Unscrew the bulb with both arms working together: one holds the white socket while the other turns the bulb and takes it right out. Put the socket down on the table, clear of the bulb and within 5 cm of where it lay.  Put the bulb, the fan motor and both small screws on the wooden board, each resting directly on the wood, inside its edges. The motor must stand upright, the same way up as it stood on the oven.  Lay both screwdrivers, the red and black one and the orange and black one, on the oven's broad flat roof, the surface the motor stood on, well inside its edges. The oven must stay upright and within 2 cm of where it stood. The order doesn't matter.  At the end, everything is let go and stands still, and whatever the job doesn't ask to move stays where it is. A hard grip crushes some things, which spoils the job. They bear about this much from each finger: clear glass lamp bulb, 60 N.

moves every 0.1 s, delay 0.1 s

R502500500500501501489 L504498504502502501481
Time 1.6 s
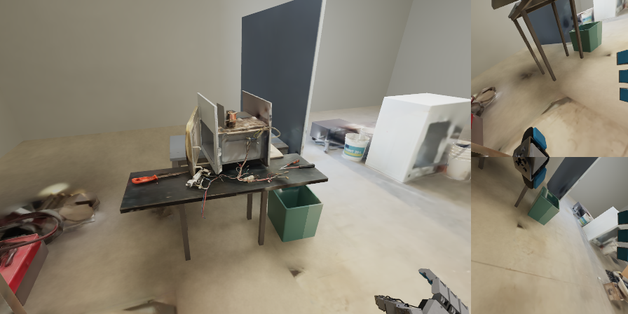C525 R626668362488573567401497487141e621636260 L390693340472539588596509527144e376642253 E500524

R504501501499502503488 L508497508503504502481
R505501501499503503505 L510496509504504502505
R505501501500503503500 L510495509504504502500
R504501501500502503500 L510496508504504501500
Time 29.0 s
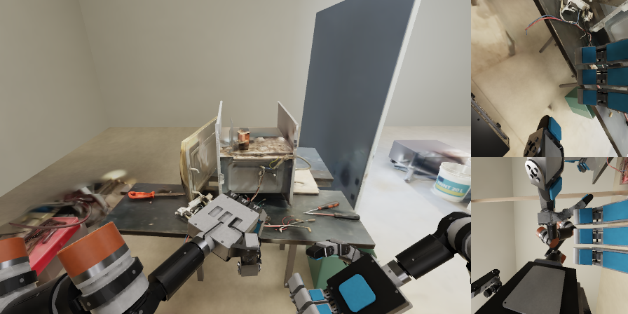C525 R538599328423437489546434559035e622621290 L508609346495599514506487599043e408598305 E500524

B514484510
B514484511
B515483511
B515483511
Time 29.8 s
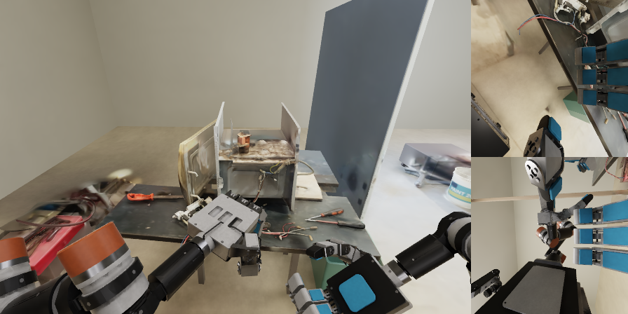C526 R536600332423437490546434559035e619623294 L506611350495599514506487599043e405600310 E500524

B514484510
B515484510
B515483511
B515483511
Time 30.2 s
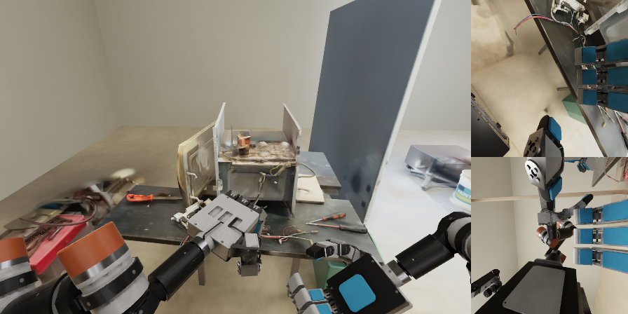C525 R540599326423437489546434559035e624622288 L510609344495599514506487599043e409599303 E500524

B514483511
B514483511
B514483511
B514483511
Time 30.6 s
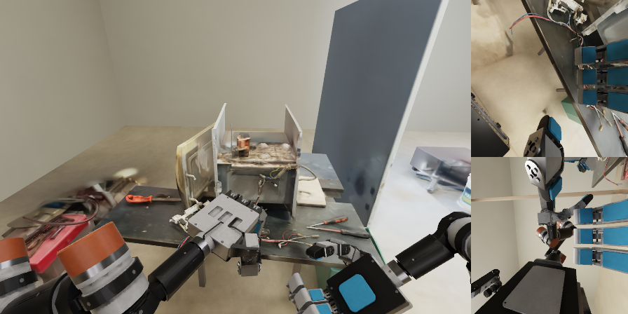C525 R537600330423437489546434559035e620622292 L507610348495599514506487599043e406599307 E500524

B514483511
B514484511
B514484511
B514484511
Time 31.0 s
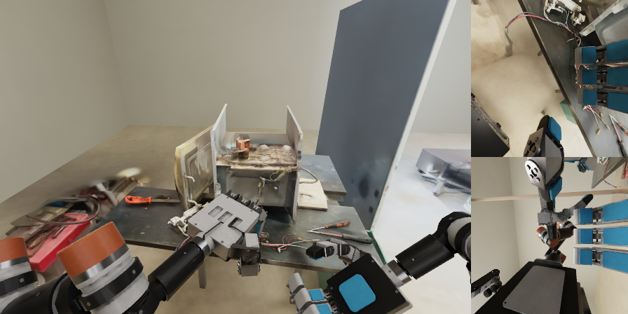C525 R531602329423437490546434559035e615625290 L502613347495599514507487599043e401602308 E500524

B514483511
B515483511
B515483510
B515483510
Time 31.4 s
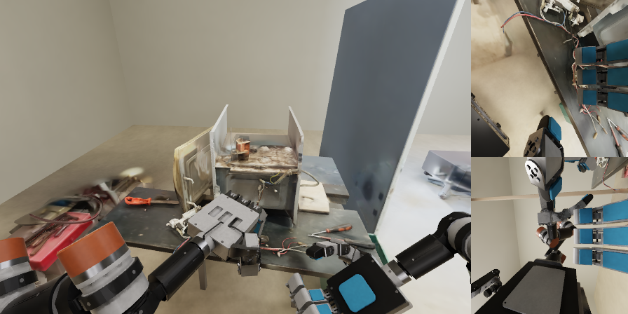C525 R539594333423437489545434559035e623617295 L509604350495599514505487599043e408594309 E500524

B514483511
B514483511
B514484511
B514484511
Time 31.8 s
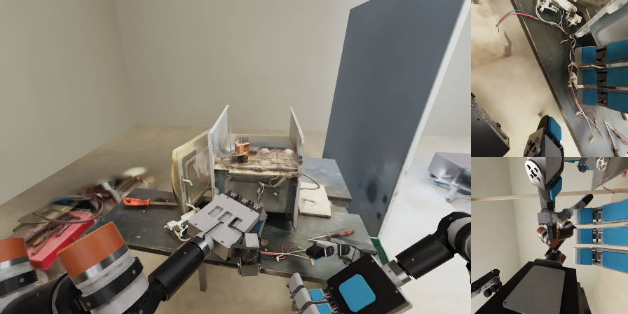C525 R536599330423437489545434559035e620622292 L506609347495599514505487599043e406599306 E500524

B514484511
B514483511
B514483511
B514483510
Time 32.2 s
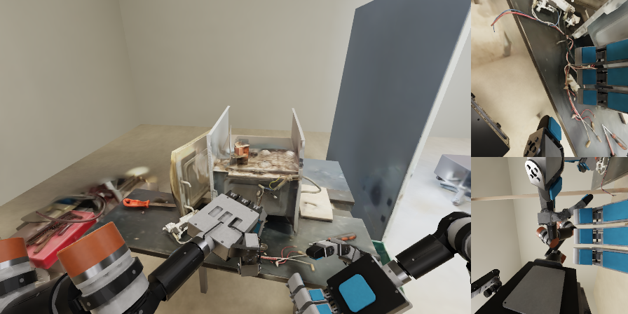C526 R538601329423437489545434560035e622624292 L508612347495599513505487599043e408601305 E500524

B514483510
B514483511
B514483511
B511487508
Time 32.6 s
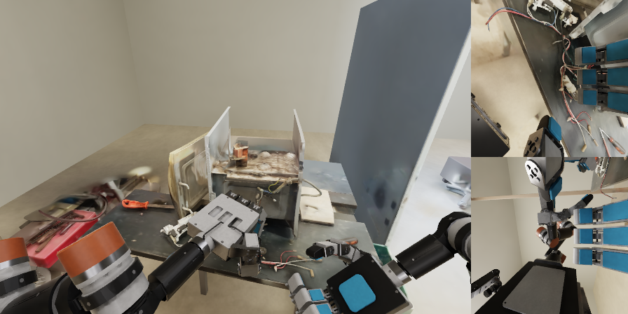C525 R537598329423437489546434559035e621620291 L507608347495599514506487599043e406597306 E500524

B508491506
B504494504
hold
hold
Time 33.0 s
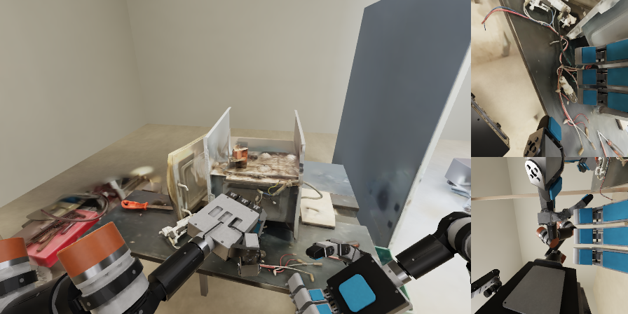C524 R537601333423437489546434559035e621623295 L507611350495599514506487599043e407600310 E500524

hold
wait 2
L501502505
L501504511
L501505513
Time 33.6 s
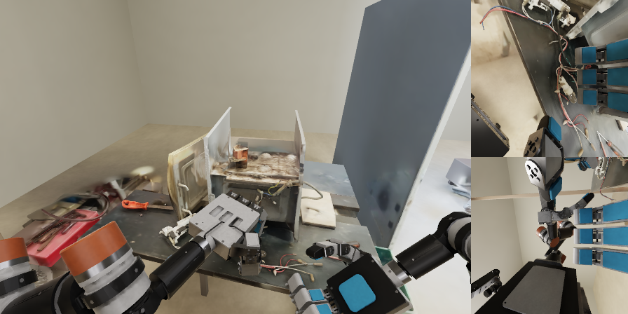C524 R537601333423437489546434559035e621623295 L508611351495599514506487599043e407600310 E500524

L501505513
L501505513501499500500
L501506513
L501506512
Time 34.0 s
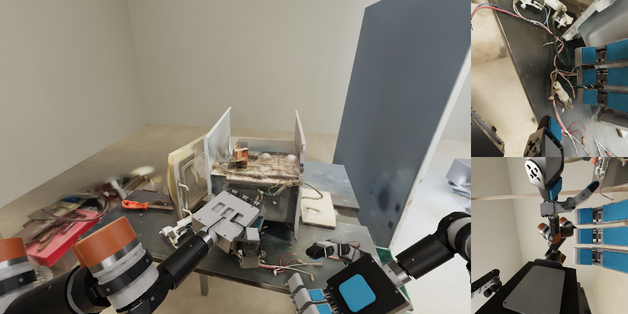C524 R537601333423437489546434559035e621623295 L508614357495599515505486599043e406601310 E500524

L500505511
L500507510e502508496
L501509510e503509495
L501510509
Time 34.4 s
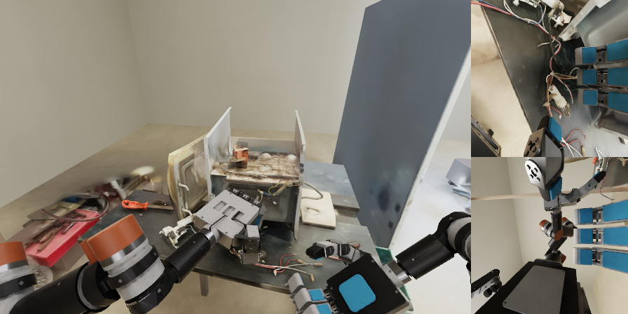C524 R537601333423437489546434559035e621623295 L509616362495599515505485599043e406602309 E500524

L501508508
L501507507
L500506507
L500506506
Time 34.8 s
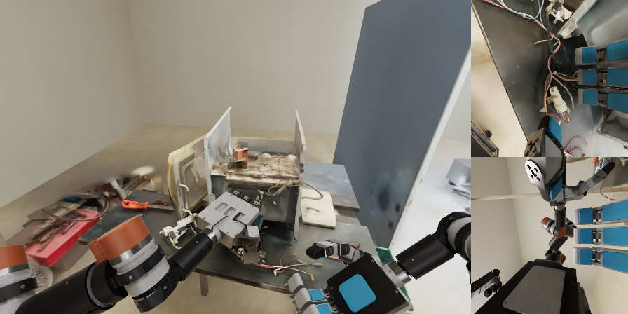C524 R537601333423437489546434559035e621623295 L509620365495599515505486599044e407603308 E500524

L500506505
L501505505
L501504505
L500505503
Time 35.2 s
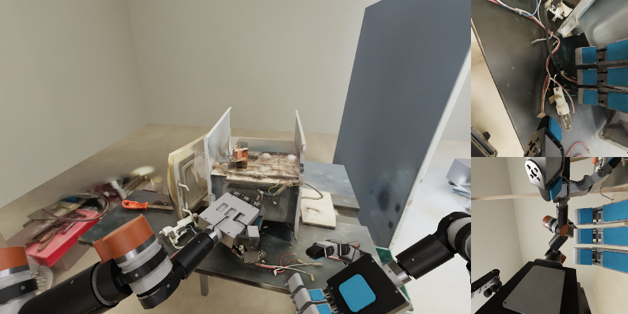C524 R537601333423437489546434559035e621623295 L510622368495599515505486599044e407604308 E500524

L500505501
L500505500
L500504500
L500504500
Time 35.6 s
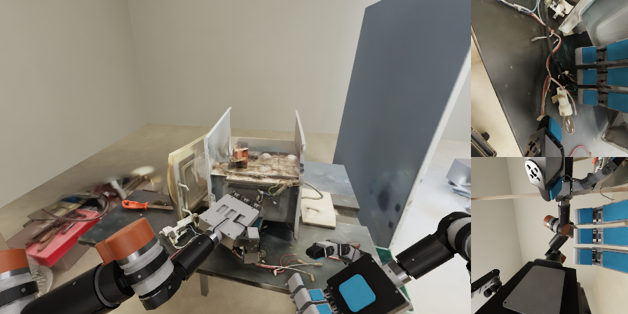C524 R537601333423437489546434559035e621623295 L510624368495599515505486599044e407605307 E500524

L500504501
L500503501
L500503500
L500503500
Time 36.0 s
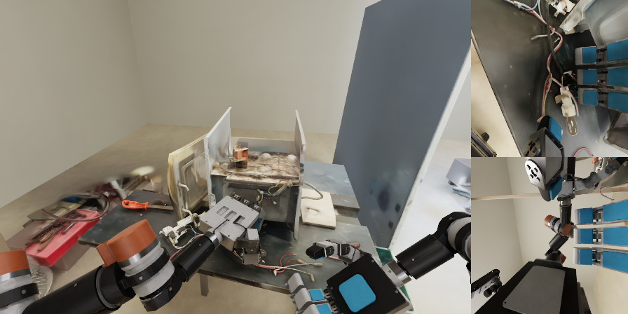C524 R537601333423437489546434559035e621623295 L510625369495599515505486599044e407605307 E500524

L500503500
L500502500
L500502500
L500503500
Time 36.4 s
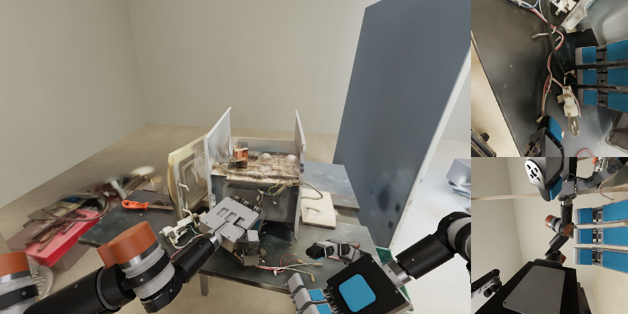C524 R537601333423437489546434559035e621623295 L510626369495599515505486599044e407606307 E500524

L500503500
L500503500
L500502500
L500502500
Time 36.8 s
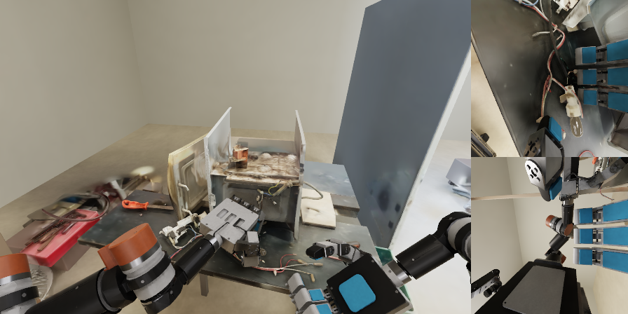C524 R537601333423437489546434559035e621623295 L510627369495599515505486599044e407607306 E500524

L500502500
hold
hold
hold
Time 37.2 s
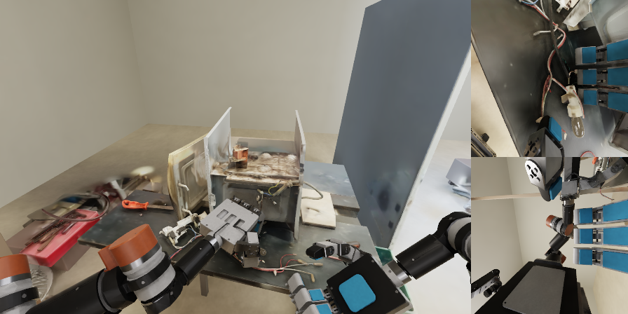C524 R537601333423437489546434559035e621623295 L510628369495599515505486599044e407607306 E500524

hold
L500502499499499501489
L500503499498499501489
L500502500
L500502501499500500500
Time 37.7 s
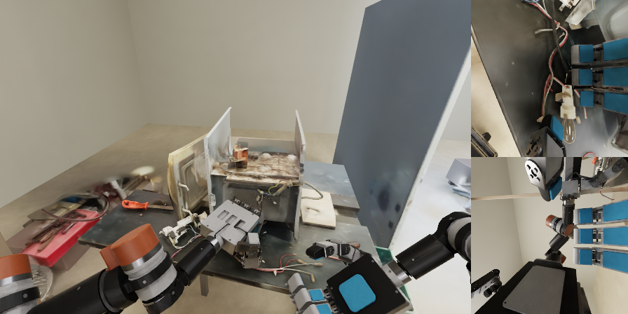C524 R537601333423437489546434559035e621623295 L510629368494599513504487599029e408607306 E500524

L500502500498500500500
L500502500
L500502500498500500500
L499503500497500500495
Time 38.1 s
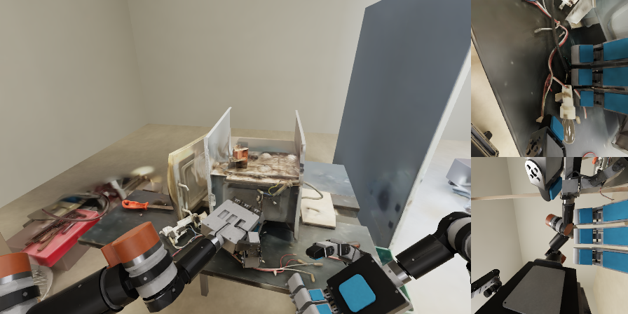C524 R537601333423437489546434559035e621623295 L510629369494599511505489599029e408606306 E500524

L499503500497500500495
L500504500496500500500
L499505501497500500500
L500500500 B500500500
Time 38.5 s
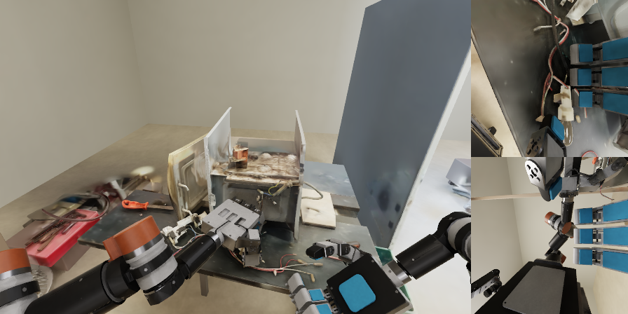C524 R537601333423437489546434559035e621623295 L510629369495600507505493600024e408604307 E500524

L500500500500500500500
L498500500
L499497500
L500493500
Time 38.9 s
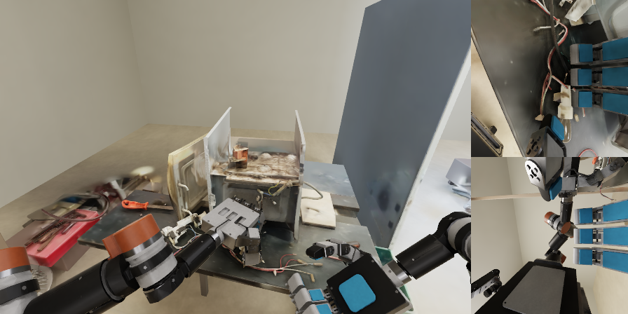C524 R537601333423437489546434559035e621623295 L510628368495600507505493600024e408604308 E500524

L500495500
L500498501
hold
hold
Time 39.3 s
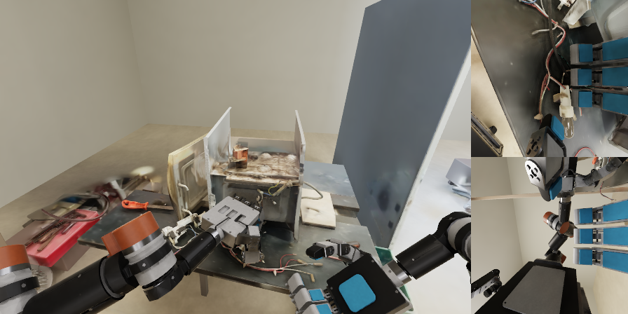C524 R537601333423437489546434559035e621623295 L510626369495600507505493600024e408603308 E500524

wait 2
L499499499501500500505
L499499498501499500505
L499501498
L500500498500500500506
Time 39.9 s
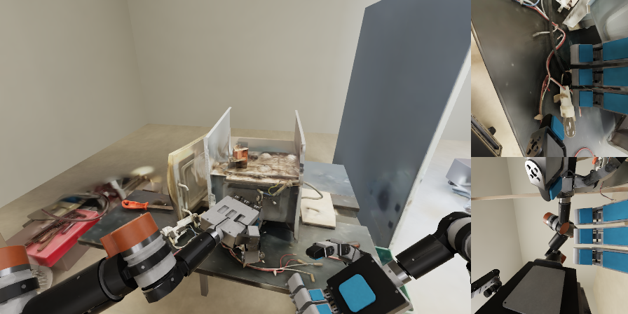C524 R537601333423437489546434559035e621623295 L510626368495600508504492600027e408603308 E500524

L499500498501500500506
L499500498
L500502499
L500502500
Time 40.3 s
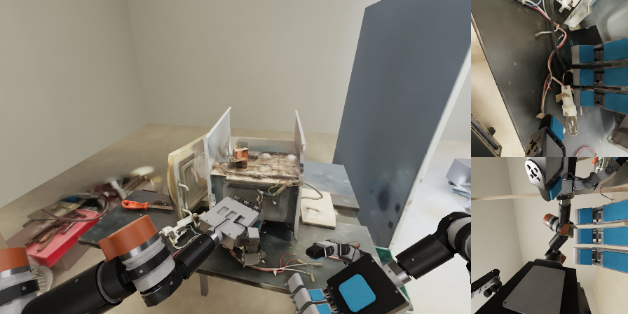C524 R537601333423437489546434559035e621623295 L510626368495599509504491600031e408604308 E500524

hold
L500502500
L500503500
L500503499
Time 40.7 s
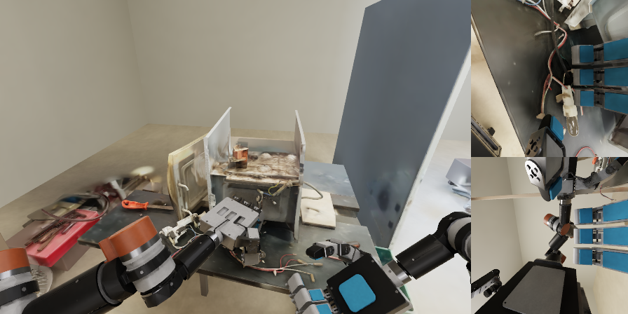C524 R537601333423437489546434559035e621623295 L510626368495599509504491599031e408604307 E500524

L500503499
L500503500
L500503500
L500503499
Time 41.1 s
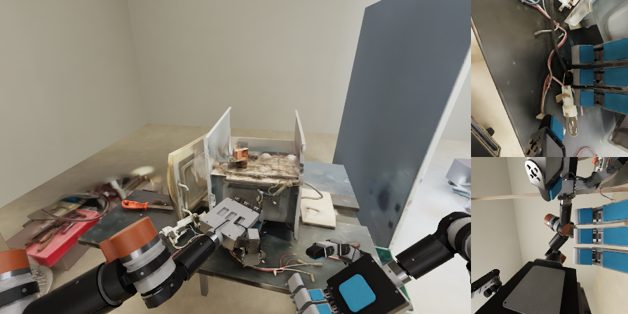C524 R537601333423437489546434559035e621623295 L510627368495599510504491599031e408605307 E500524

L500503499
L499502499
L499502499
L500502500
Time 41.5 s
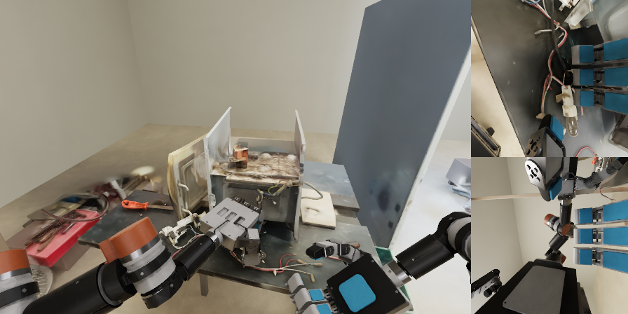C524 R537601333423437489546434559035e621623295 L510627368495599510504491599031e408605307 E500524

L500502500
L500502499
L499502499
L499502499
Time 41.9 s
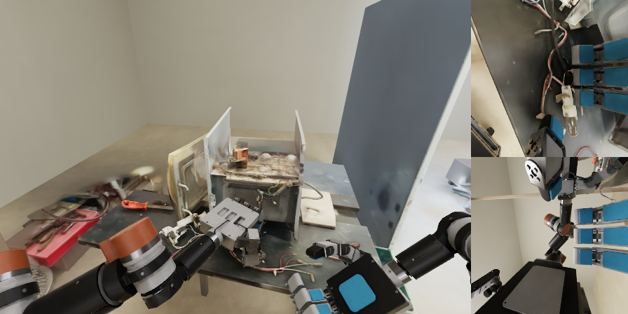C524 R537601333423437489546434559035e621623295 L510627368495599509504491599031e408605307 E500524

L500502500
L500502500
L499502500
L499502499
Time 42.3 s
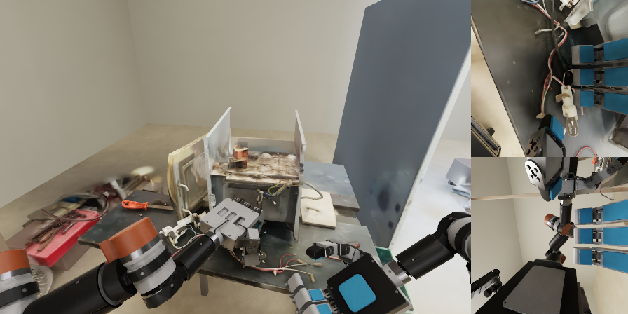C524 R537601333423437489546434559035e621623295 L510627368495599509504491599031e408605307 E500524

L500502499
L500502500
L499502500
L499502500
L499503500
L499504499
L499504499
L499505499
L499506499
L499506499
L499507499
L499508499
L499508499
L499507499
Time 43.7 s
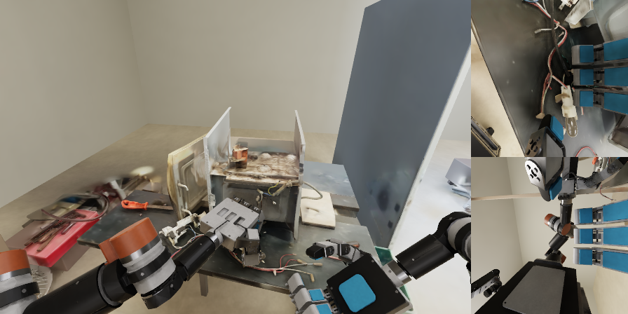C524 R537601333423437489546434559035e621623295 L510627368496599509504491599031e408605307 E500524

L499507498
L500500500500500500500 B500500500
L500500500
L500498500
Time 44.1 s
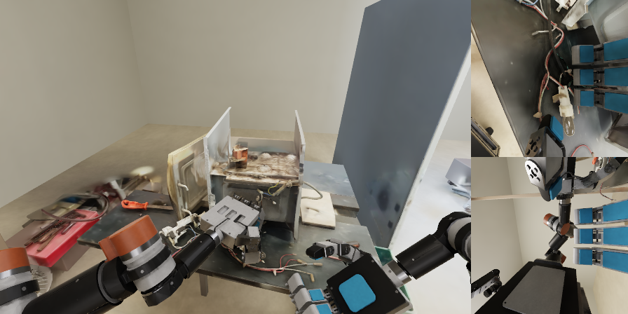C524 R537601333423437489546434559035e621623295 L510625368496599510504490599032e408604308 E500524

L501497500
L501498500
hold
hold
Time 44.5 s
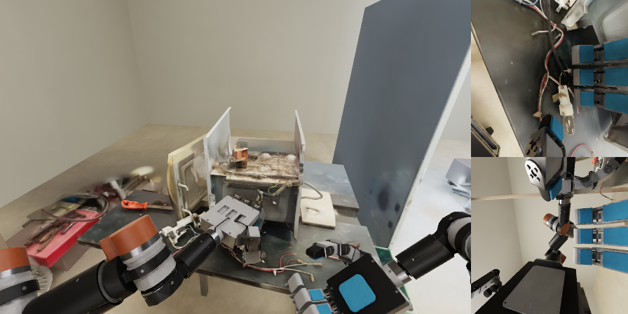C524 R537601333423437489546434559035e621623295 L510625368496599510504490599032e408604308 E500524

L499501500500500501500
L499501501500499502500
L499501501501499502500
L499502500501500502500
L499503500500500502500
